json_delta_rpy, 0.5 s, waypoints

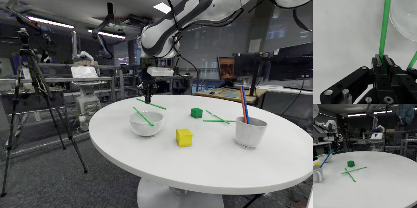R 718 263 116, 5 2 -100, -12 99 1, 7. Camera 169 570 271, 81 -53 -26, -55 -84 1

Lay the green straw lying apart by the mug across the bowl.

{"arm": {"position": {"x": -94.7, "y": 50.4, "z": -5.8}, "rotation": {"roll": -0.6, "pitch": 0.4, "yaw": -14.5}}}
